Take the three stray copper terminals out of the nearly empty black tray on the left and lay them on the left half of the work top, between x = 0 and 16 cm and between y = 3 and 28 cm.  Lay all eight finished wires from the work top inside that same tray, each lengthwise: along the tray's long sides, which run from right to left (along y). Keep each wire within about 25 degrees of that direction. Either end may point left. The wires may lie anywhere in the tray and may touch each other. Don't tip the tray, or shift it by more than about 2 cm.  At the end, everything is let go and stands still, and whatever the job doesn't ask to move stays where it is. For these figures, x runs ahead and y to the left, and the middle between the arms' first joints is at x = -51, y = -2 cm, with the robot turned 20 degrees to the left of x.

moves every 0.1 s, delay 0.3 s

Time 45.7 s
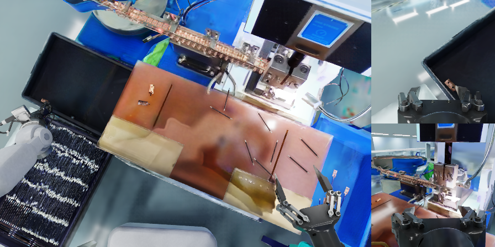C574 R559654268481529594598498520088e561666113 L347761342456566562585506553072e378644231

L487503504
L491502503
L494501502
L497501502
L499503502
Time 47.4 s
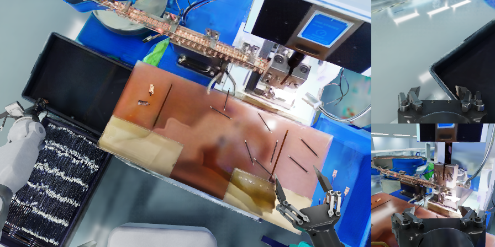C574 R559654268481529594598498520088e561666113 L339764345455565561584508553072e389653232

L512499500492508506500
L512499500491508506500
L513499500491507506500
L514499499492507506500
L515499500492508506500
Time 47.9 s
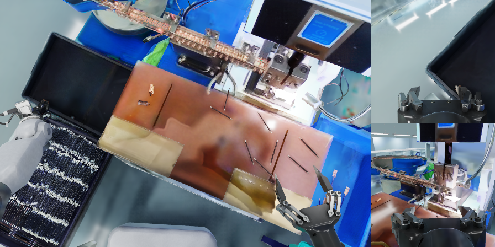C574 R559654268481529594598498520088e561666113 L342762344451565558586527543072e388649234

L515500499492508506500
L514501499492508504500
L515502499491508502500
L515502498494505500500
L515503497498503499500
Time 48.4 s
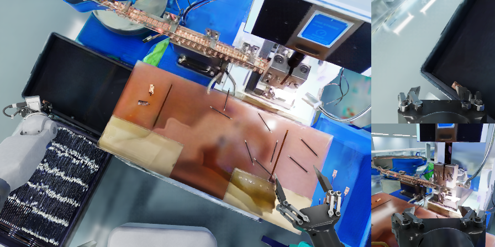C574 R559654268481529594598498520088e561666113 L346761343450567555586542528072e388645236

L515503497
L516503497
L516503496
L516504496
L512504498
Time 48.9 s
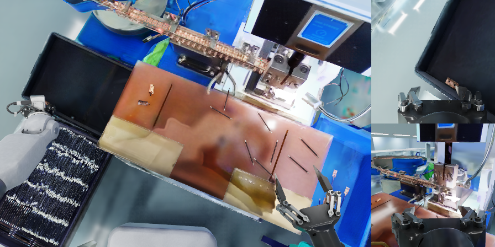C574 R559654268481529594598498520088e561666113 L349760341451569553587544523072e386642237

L509503500
L505502500
L505502500
L505502500
L505502501
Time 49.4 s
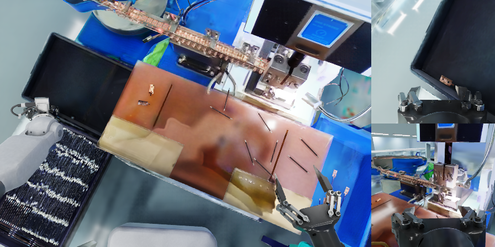C574 R559654268481529594598498520088e561666113 L352761340452569553587544522072e385641237

L505502500
L505501500
L503496501
L500491501
L496482503505496498500
L490474504509491497500
L490488502509491496500
L492502501508493496500
L491509496504496498500
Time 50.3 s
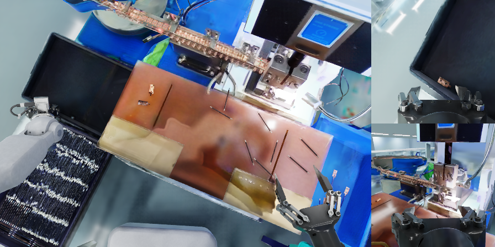C574 R559654268481529594598498520088e561666113 L353756340452569555588539528072e382639237

L490506496502497500500
L491499499
L493498500
L493497500
L493497500
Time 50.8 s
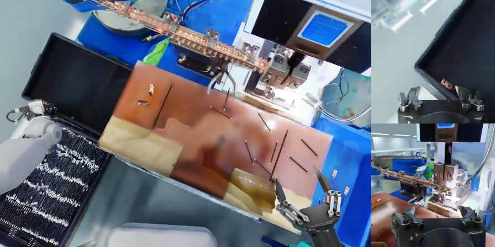C574 R559654268481529594598498520088e561666113 L353758340452567556587533536072e381640235

L494497500
L494497500
L494498500
L495498501
L497499501
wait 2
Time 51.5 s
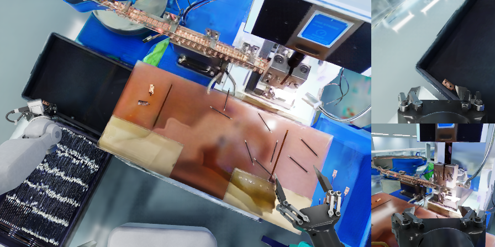C574 R559654268481529594598498520088e561666113 L351758340451566556587533537072e381640235

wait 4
L493503503500501500500
L485505506499501501500
L479504506
L480503507499501502500
L483503505
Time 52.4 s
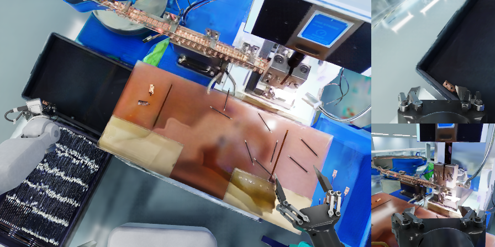C574 R559654268481529594598498520088e561666113 L349759341452567556587533536072e382642235

L485502503
L490501502
L493501502
L496501501
L498502501
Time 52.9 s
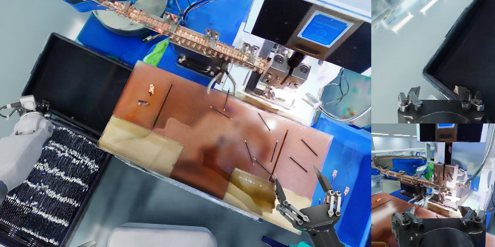C574 R559654268481529594598498520088e561666113 L343761344451567556587534535072e388647235

L499502500
L500502500
hold
L500501500
hold
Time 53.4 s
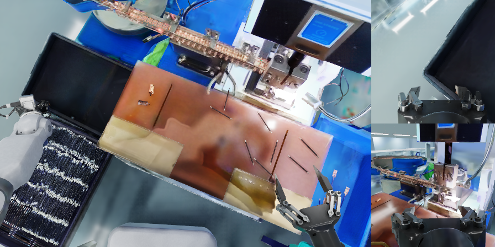C574 R559654268481529594598498520088e561666113 L342761345451566556587535535072e391649235

hold
hold
hold
L501502499
L502502499
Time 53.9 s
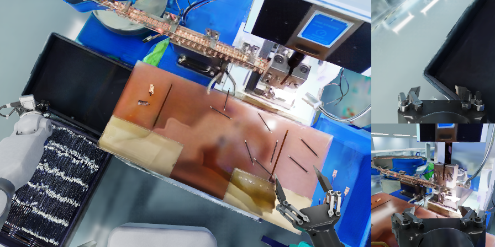C574 R559654268481529594598498520088e561666113 L342761345451566556587535535072e391650235

L504502498
L506503497
L509502497498502501500
L510502497496503502500
L512501498495504502500
L513501498495505502500
L514502497494505502500
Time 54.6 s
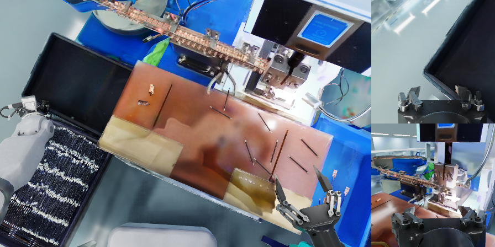C574 R559654268481529594598498520088e561666113 L343761344450566556586538533072e390648236

L514502497494505501500
L514502497496504500500
L515503497497503500500
L515503496498502499500
L515504496
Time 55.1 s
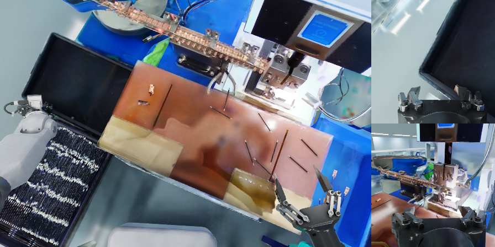C574 R559654268481529594598498520088e561666113 L346761343450568554586543525072e388645237

L515504496
L516504496
L517504495
L517504495
L517505495
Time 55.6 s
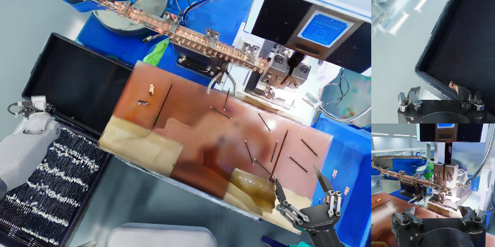C574 R559654268481529594598498520088e561666113 L349760341450568553586545524072e386643237

L517505495
L515505496
L512505498
L510505499
L509504499
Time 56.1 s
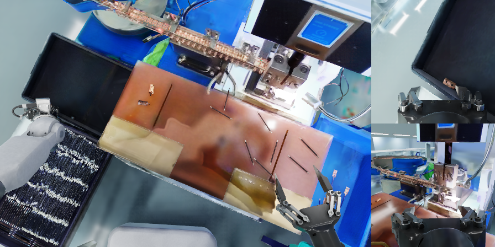C574 R559654268481529594598498520088e561666113 L353760339450568553586545523071e385641237

L509504499
L509504499
L509504499
L509504499
L505497500
L501491501
L500482503
L497475505
L499487504
L499502502
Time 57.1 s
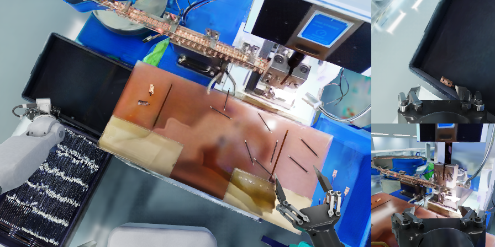C574 R559654268481529594598498520088e561666113 L354758339452570553587543522072e383639237

L498508499
L497506498
L498502500
hold
hold
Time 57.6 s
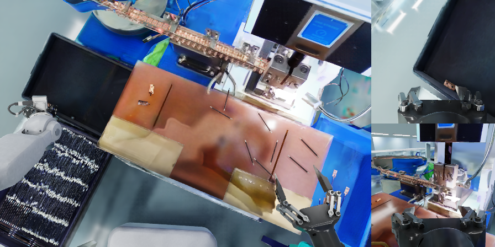C574 R559654268481529594598498520088e561666113 L353757339452570553587543522072e381637237

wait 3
L492501504
L485504507
L479504507
L480504506
L484503505
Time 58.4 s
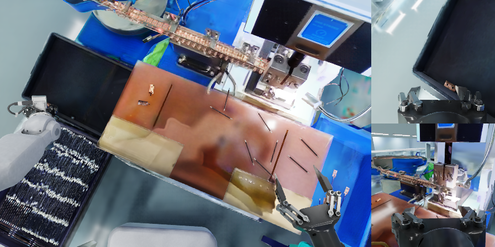C574 R559654268481529594598498520088e561666113 L352758341453570554588543522072e383638237

L486503504
L490502502
L492501501
L496501501
L499502500
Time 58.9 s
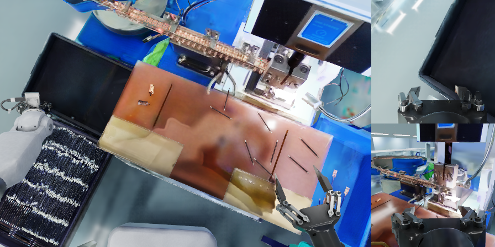C574 R559654268481529594598498520088e561666113 L345760344452570553588543522072e388644237

L500503500
L500503499
L500502499
L499502500
hold
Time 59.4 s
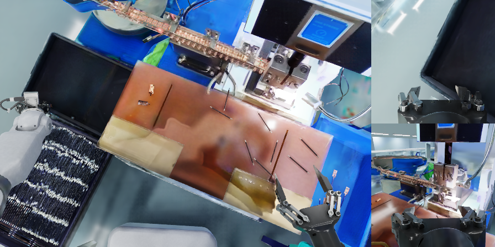C574 R559654268481529594598498520088e561666113 L344761344452570553587543522072e390646237

hold
hold
hold
hold
L501501499
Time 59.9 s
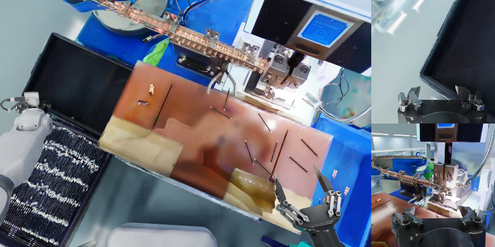C574 R559654268481529594598498520088e561666113 L344761344452569553587543522072e391647237

L502501499
L503502499
L504502498
L505502498
L506502498
L507502498
L508502498
L508502498
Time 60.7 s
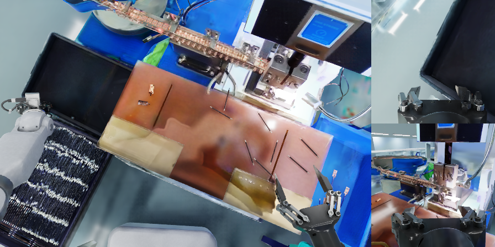C574 R559654268481529594598498520088e561666113 L344761344451569553587544523072e391647237

L508502498
L509502498
L509502498
L509502498
L510502498
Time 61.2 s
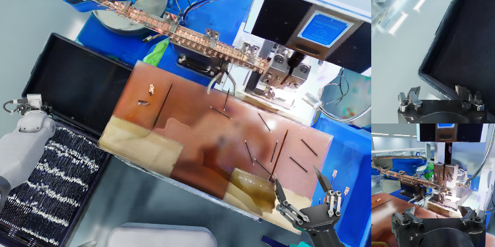C574 R559654268481529594598498520088e561666113 L346761343451569553587544523072e389645237

L510502498
L511502498
L511502498
L511502498
L512503498
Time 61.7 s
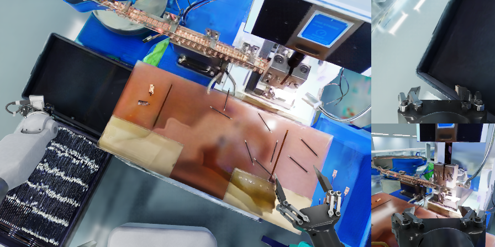C574 R559654268481529594598498520088e561666113 L347761342451569553587544523072e387644237

L512503498
L513503497
L513503497
L513503497
L513503497
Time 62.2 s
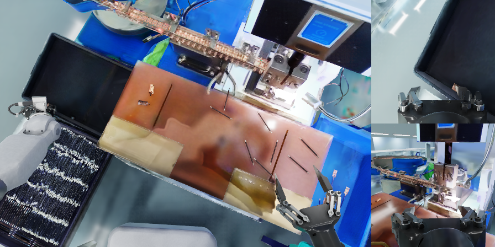C574 R559654268481529594598498520088e561666113 L350761341450569553587545523072e386642237

L514504497
L514504497
L512504497
L510504498
L508504499
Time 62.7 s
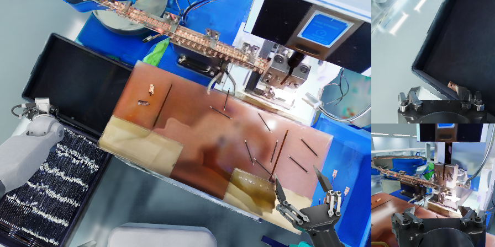C574 R559654268481529594598498520088e561666113 L352760340450568553586545523072e385641237

L508504499
L508504499
L508504499
L508504499
L508504499
L504499499
L500494500
L493496503498502494500
L486498507498502490500
L479498508499501490500
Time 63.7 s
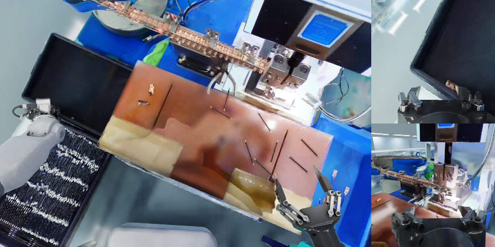C574 R559654268481529594598498520088e561666113 L354760339452570553587544522072e384640237

L481499508499500491500
L484501505499500493500
L487501504499500495500
L493502503499500496500
L495501503500500497500
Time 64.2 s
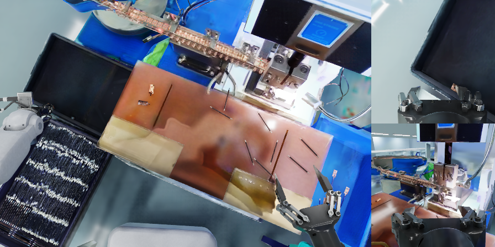C574 R559654268481529594598498520088e561666113 L348761342466579551594529517072e382639236

L497501502
L498501501
L500502501
L501502501
L500501501
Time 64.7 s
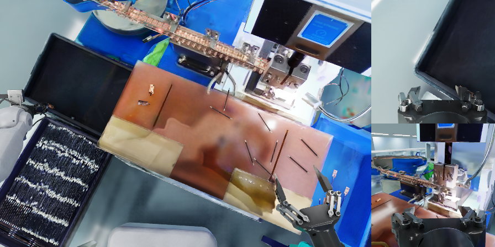C574 R559654268481529594598498520088e561666113 L346762343470581551595525516072e384642236

L500501501
hold
hold
hold
hold
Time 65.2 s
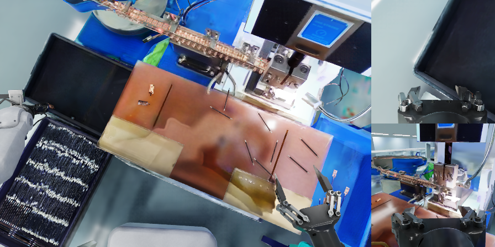C574 R559654268481529594598498520088e561666113 L346763343470581551595525516072e386644236

L501501500
L502501500
L503501499
L505501499
L507501498
L508501498499501500500
L508502498498501499500
L508502498498502499500
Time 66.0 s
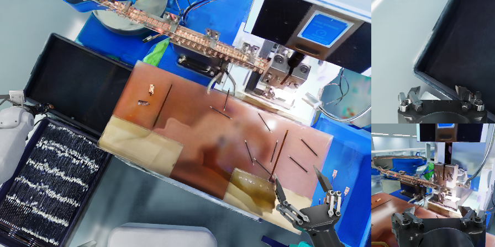C574 R559654268481529594598498520088e561666113 L346763343469581551595526517072e385643236

L509501498498502500500
L510501498498502500500
L511501498497502499500
L511502498497502499500
L511501498
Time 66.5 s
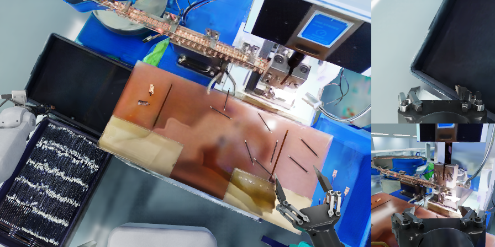C574 R559654268481529594598498520088e561666113 L348763342470582549595526515072e384642236

L512501498499502500500
L513502497
L512502496498501499500
L513502496
L514501496
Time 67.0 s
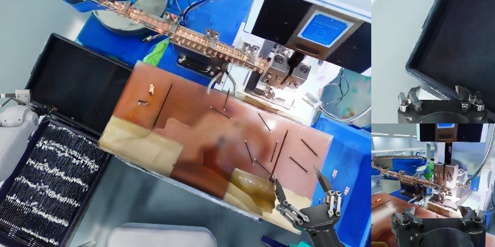C574 R559654268481529594598498520088e561666113 L351763341470583548595527512072e383640237

L514501496499501500500
L514502496
L513502497
L513502496
L511502497
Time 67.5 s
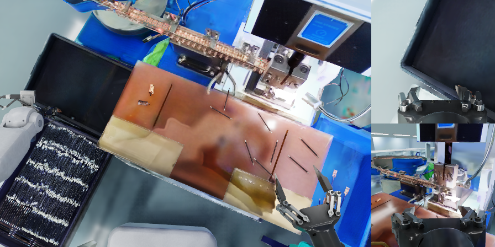C574 R559654268481529594598498520088e561666113 L355763339470583546595528511071e382637237

L508502499
L507502499
L507502499
L506502500
L506502500
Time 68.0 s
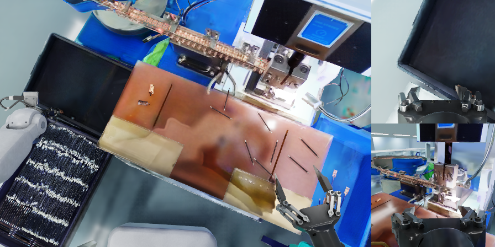C574 R559654268481529594598498520088e561666113 L357763338470583546595528511071e380635237

L506501500
L506501500
L506501500
L505501500
L505501500
L505502500
L502495499
L500488499
L500479501496508503500
L499472504493516506500
L508481507493519507500
L512493506493519508500
L513502502493517507460
L508502503495513505460
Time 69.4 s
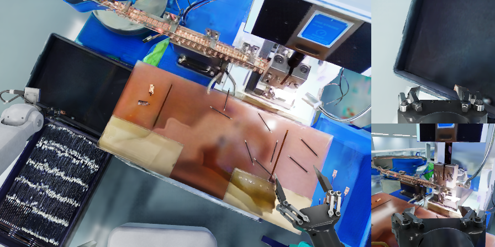C574 R559654268481529594598498520088e561666113 L362756338475586544594532490072e378629239

L496500503498507504460
L494501502500503503460
L493500502500501502470
L493499501500501502485
L492497502
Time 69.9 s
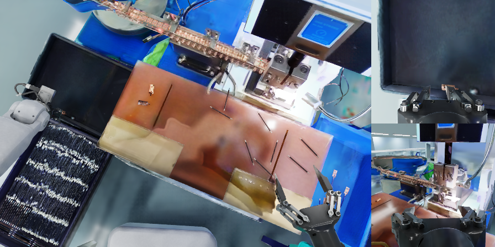C574 R559654268481529594598498520088e561666113 L369758337478588542588536469016e382627241

L492497502
L493497502
L493497502
L494497502
L495498501
L497498501
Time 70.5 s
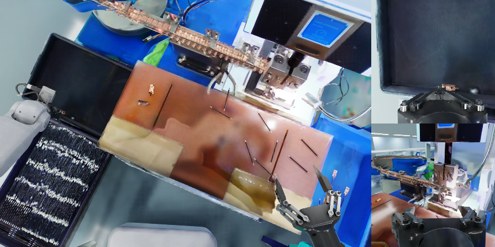C574 R559654268481529594598498520088e561666113 L369759337478588542587537468000e383628242

L498499501
hold
hold
hold
hold
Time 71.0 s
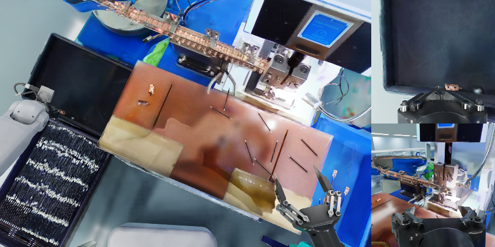C574 R559654268481529594598498520088e561666113 L367758338477588542587538468000e383628241

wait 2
L501508500
L501515501
L500516499
L498512500
L498508501
L499506500
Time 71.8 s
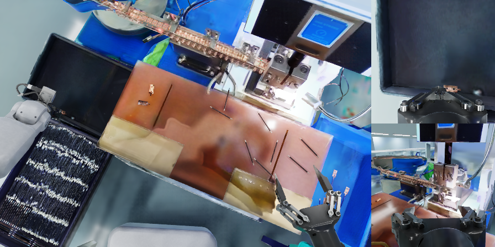C574 R559654268481529594598498520088e561666113 L368761338478588542587538468000e385631242

L500505500
L500504501
L500505501
L500505500
L499503500
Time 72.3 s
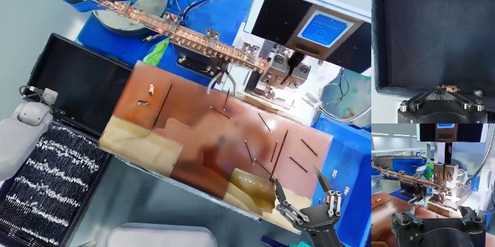C574 R559654268481529594598498520088e561666113 L367765338477588542587538468000e388635241

L500502500
L500502500
L500502500
L500502500
L500502500
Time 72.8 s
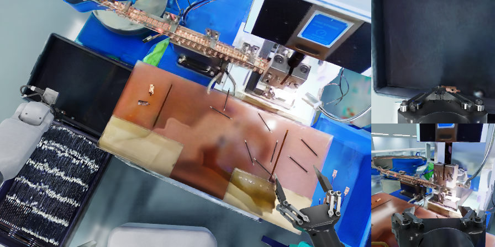C574 R559654268481529594598498520088e561666113 L367766339477588542587537468000e389636241

L500502500
L500502500
L504502498499500497500
L508502497498501495500
L511502496498501493500
L513502495497502493500
L513503494497502493500
L514503495497502493500
L514503494497501493500
L514503494497501494500
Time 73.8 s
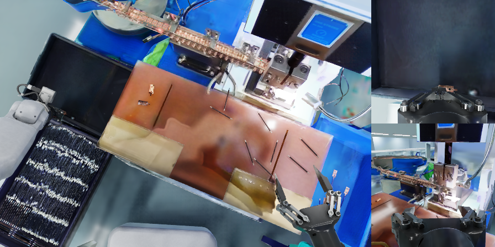C574 R559654268481529594598498520088e561666113 L370766337486591539589528465000e388636241

L514503493498501495500
L515503493498501495500
L512503494498501496500
L512503495498501496500
L514503494498501495500
